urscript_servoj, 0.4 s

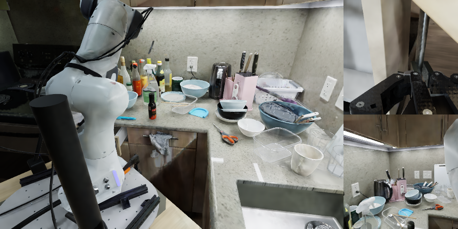R joints 23 39 42 -148 -137 153 64, 56 386 -70, 10 34 -94, -78 -56 -29, 12. Camera -192 -524 544, 64 61 -47, 69 -72 0
servoj([0.3973, 0.6795, 0.7356, -2.5782, -2.3974, 2.6639, 1.1127])
rq_move(220)

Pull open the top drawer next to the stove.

servoj([0.4135, 0.6744, 0.7400, -2.6015, -2.3840, 2.6551, 1.1303])
rq_move(255)
